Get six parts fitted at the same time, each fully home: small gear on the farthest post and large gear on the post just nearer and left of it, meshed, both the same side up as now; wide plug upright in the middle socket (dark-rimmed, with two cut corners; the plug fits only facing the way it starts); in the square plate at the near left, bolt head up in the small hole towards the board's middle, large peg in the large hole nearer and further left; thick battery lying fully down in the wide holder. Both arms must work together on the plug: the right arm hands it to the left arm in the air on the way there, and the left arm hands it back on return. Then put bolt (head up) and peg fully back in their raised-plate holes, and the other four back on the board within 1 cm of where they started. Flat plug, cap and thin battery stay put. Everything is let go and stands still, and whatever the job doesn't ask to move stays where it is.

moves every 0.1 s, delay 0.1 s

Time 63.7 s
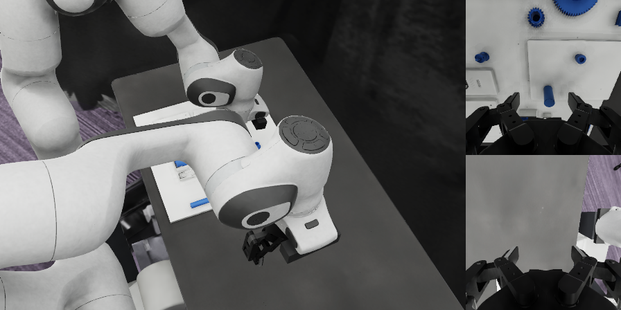C554 R520710349498600497409497458085e414622302 L490774451480598491537499407078e428623445

L506497496
L504498497
L502498498
L500499499
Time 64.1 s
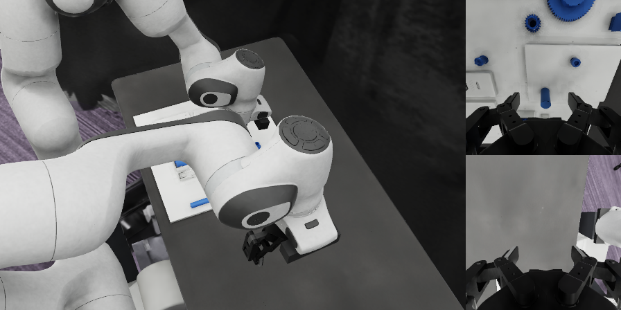C554 R520710349498600497409497458085e414622302 L492773450481598492537499407078e428623444

hold
hold
hold
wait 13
L499499500500500500460
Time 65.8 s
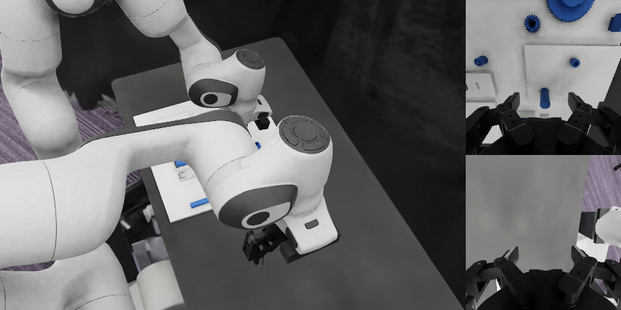C554 R520710349498600497409497458085e414622302 L492773450481598492537500407078e428623444

L499499500500500500460
L499499500500500500460
L499499500500500500460
L499499500500500500460
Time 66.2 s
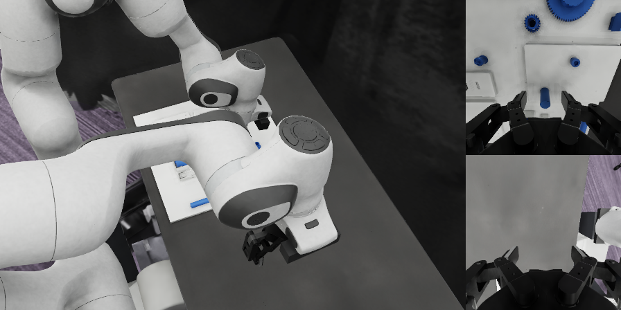C554 R520710349498600497409497458085e414622302 L492773450481598492537500407052e428623444

L499499500500500500460
L500499500500500500461
L500499500500500500470
L500500500500500500479
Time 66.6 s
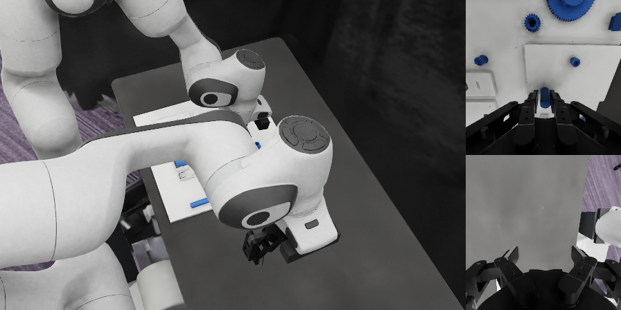C554 R520710349498600497409497458085e414622302 L492773450481598492537500407018e428623444

L499500501500500500485
L498496500500500500485
L497492500500500500485
L497485500
L497481500
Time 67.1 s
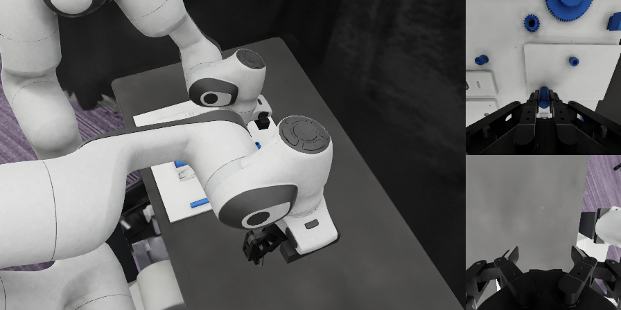C554 R520710349498600497409497458085e414622302 L492772450481598492537500407015e427623443

L497476500
L497474500
L488475505
L479477510497501501490
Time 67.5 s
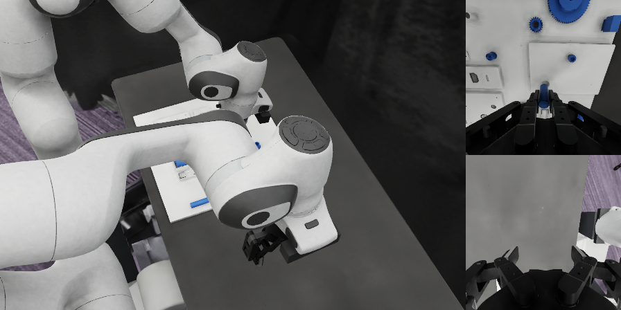C554 R520710349498600497409497458085e414622302 L491766451480598493538501407015e422620440

L462484522496501503490
L449491533494501504490
L440497540494501504490
L436499542493501504490
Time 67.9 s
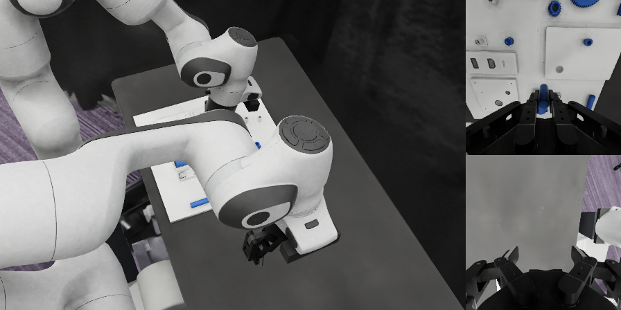C554 R520710349498600497409497458085e414622302 L481761458475597491537501407015e415618438

L437500541493501504490
L438499540493501504490
L447502535495502503490
L454504532496503503490
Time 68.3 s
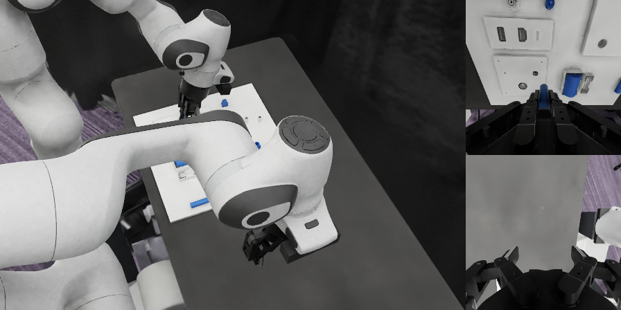C554 R520710349498600497409497458085e414622302 L462761470470594484539497408015e409616439

L470511521498503502490
L483516512498503501490
L493518506499504500490
L499521504499504499490
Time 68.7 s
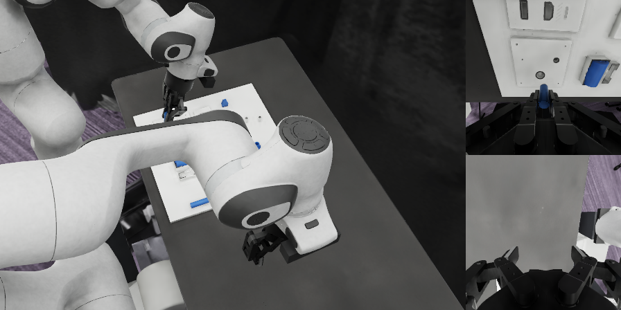C554 R520710349498600497409497458085e414622302 L452763476468593481540496408015e408616440

L502521505500503499490
L502520506500503499490
L503516506500503499490
L503512506
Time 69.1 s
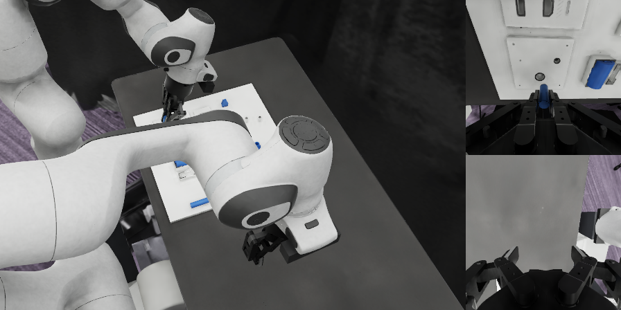C554 R520710349498600497409497458085e414622302 L452766476467592481539495408015e410617442

L504510507
L504508508
L504508508501502498490
L504508508
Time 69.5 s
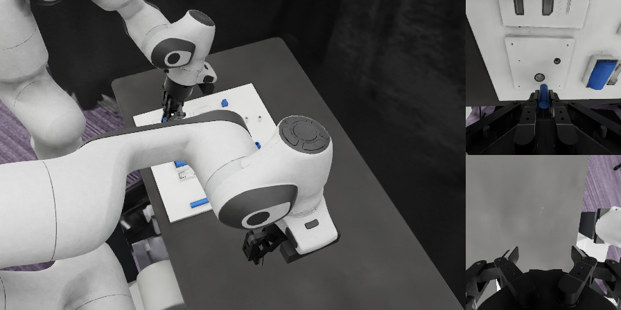C554 R520710349498600497409497458085e414622302 L452767476467592481539495408015e411617443

L503507506
L502505504
L501503503
L501501502
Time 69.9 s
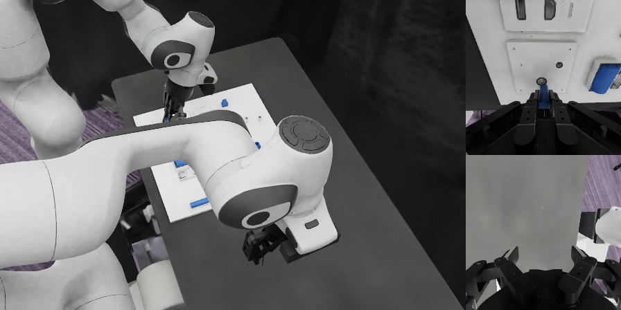C554 R520710349498600497409497458085e414622302 L452769477467593482538496407015e412618444

L501499502
L501498501
hold
hold
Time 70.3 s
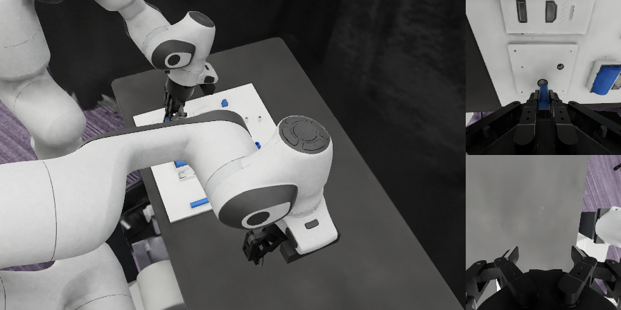C554 R520710349498600497409497458085e414622302 L453769478468593482537495407015e413618445

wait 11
L499502500
L499504501
L499506501
L499508501
L500510501
L500512502
L501512503
L503512504
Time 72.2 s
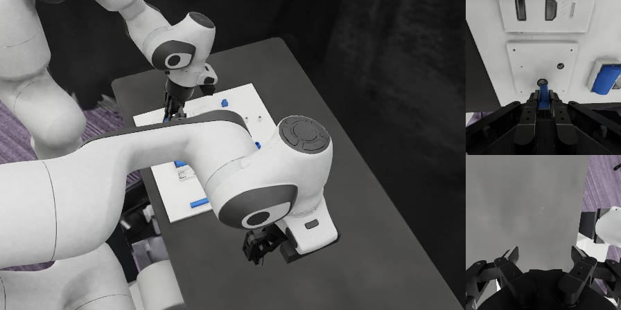C554 R520710349498600497409497458085e414622302 L452770477467593482537495407015e413618446

L505511504
L506510505
L506509506
L507508506
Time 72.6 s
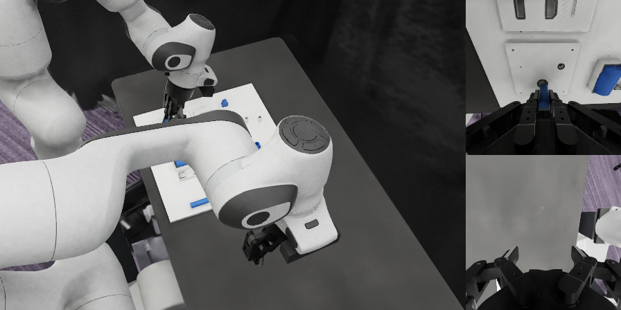C554 R520710349498600497409497458085e414622302 L452771477467592481537495407015e414619446

L507508506
L507508506
L506508506
L506509505
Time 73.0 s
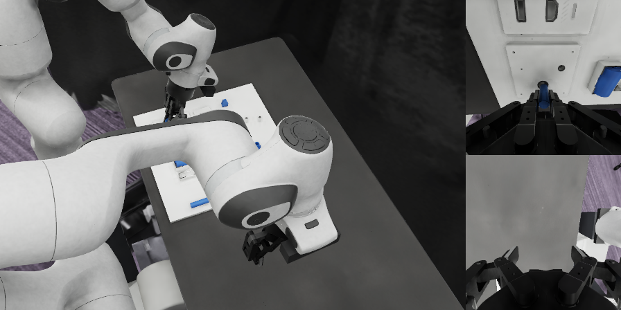C554 R520710349498600497409497458085e414622302 L452771478467592482537495407015e414619447

L506508505
L506508505
L503508503504500496490
L500509501506500493490
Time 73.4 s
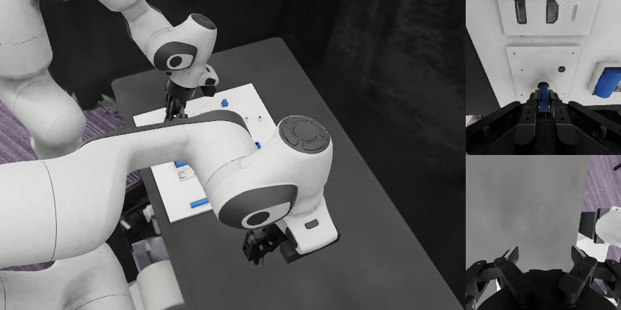C554 R520710349498600497409497458085e414622302 L453771478467593482537495407015e415619447

L497508497507499492490
L496506497508499490490
L495505496509499490490
L495505496509498489490
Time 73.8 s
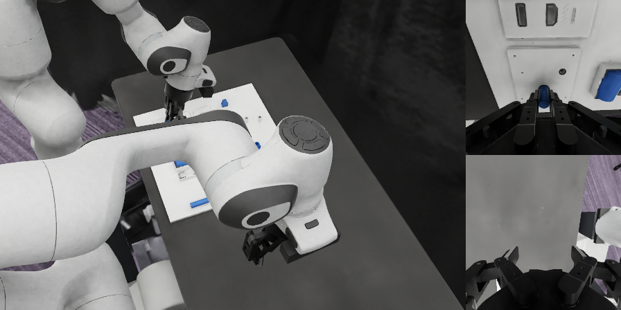C554 R520710349498600497409497458085e414622302 L453773478473595486535497406015e413618446

L495505496507498492490
L495505496505498495490
L497504497504497497490
L499502499503497498490
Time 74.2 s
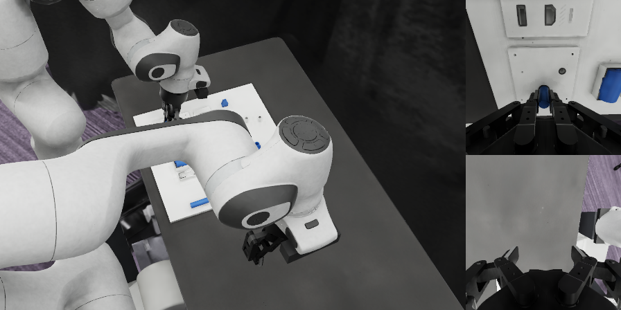C554 R520710349498600497409497458085e414622302 L452773478480598491534499406015e411617443

L499502499502497499490
L499502499502498499490
L499502499502498499490
L499502499502497499490
L499502499502497499490
L499502499502497499490
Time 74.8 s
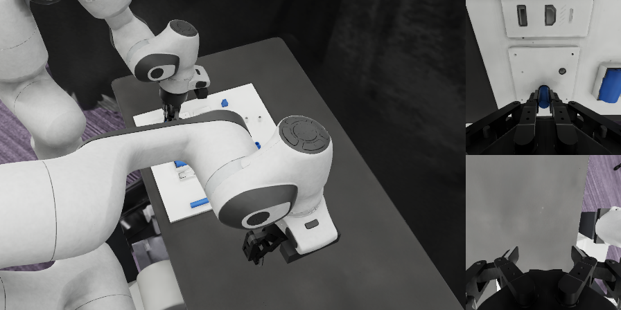C554 R520710349498600497409497458085e414622302 L452773478480598492535499406015e410617443

L499502499
L499502499
L499500499501499500523
L500498500500500500523
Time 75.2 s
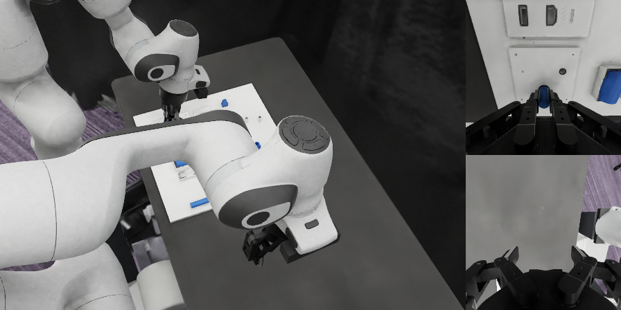C554 R520710349498600497409497458085e414622302 L452773478480598492536500407015e410617443

L500498500500500500523
L500497500500500500515
L500493500500500500507
L500490500
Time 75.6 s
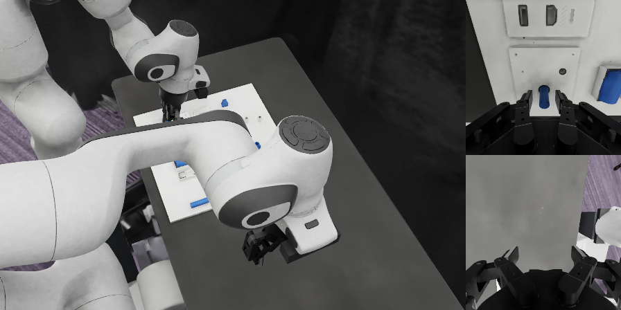C554 R520710349498600497409497458085e414622302 L452773478480598492536500407038e410617443

L500483500
L499477499
L499471498
L500467497
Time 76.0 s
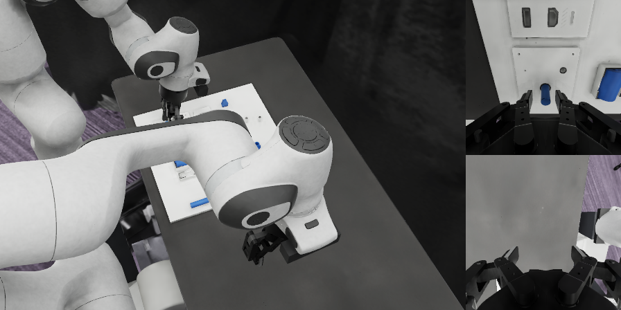C554 R520710349498600497409497458085e414622302 L452770478480598493536501407038e408616441

L510469490
L521472483
L539482473
L553491465498500499500
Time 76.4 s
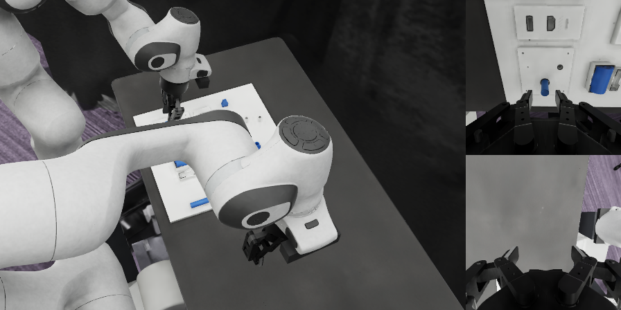C554 R520710349498600497409497458085e414622302 L455763478480598494535502407038e403615435

L563498459499499499500
L568504456
L570507455497497500500
L571510456497497500500
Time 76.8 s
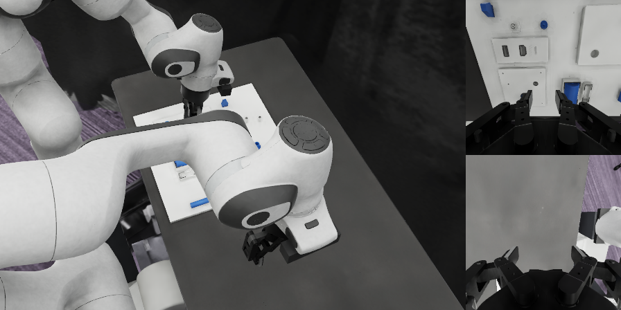C554 R520710349498600497409497458085e414622302 L471761468482598497533503406038e407616435

L571511457497496500500
L571511458497496501500
L569511459497496501500
L567511461498497501500
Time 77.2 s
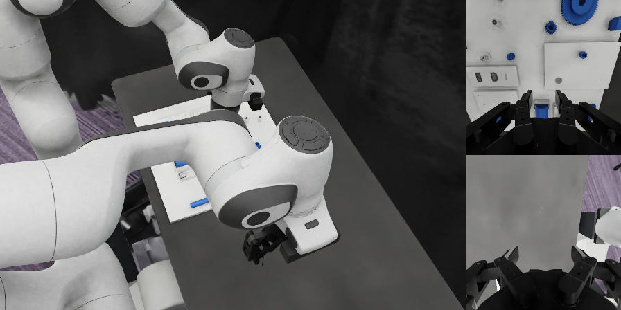C554 R520710349498600497409497458085e414622302 L491762456485599496534502406038e418619438

L555516468498498502500
L544520474499498502500
L527523484499498503500
L516524491499498503500
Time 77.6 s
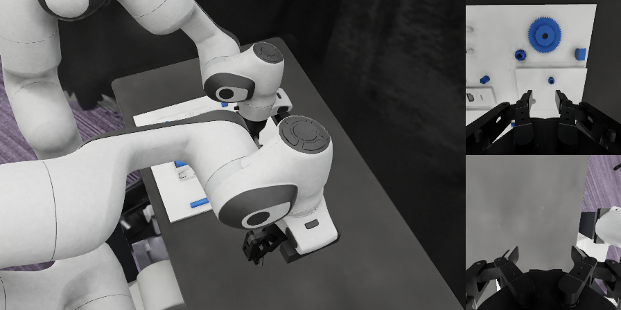C554 R520710349498600497409497458085e414622302 L506765447486599495535500406038e429623442

L509522495499498502500
L506519497
L506516497
L506514497
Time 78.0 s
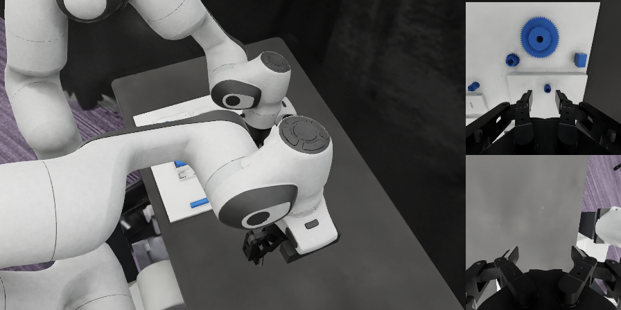C554 R520710349498600497409497458085e414622302 L508770446484598494535500406038e434626444

L507510496
L507507496
L507504496
L507503496
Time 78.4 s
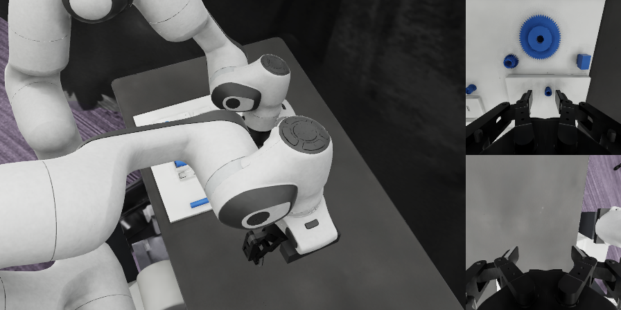C554 R520710349498600497409497458085e414622302 L508773446484598494535500407038e436627445

L506503496
L505503496
L503503497
L502502499
